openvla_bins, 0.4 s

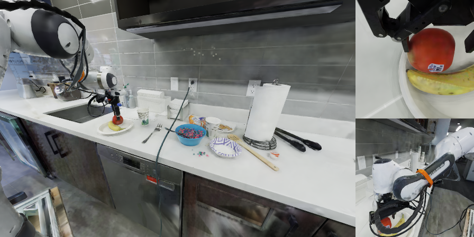R -439 -3 872, 0 92 39, 59 31 -75, 88. Camera 402, 1 -92 -40

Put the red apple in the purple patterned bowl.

128 128 128 128 128 128 254
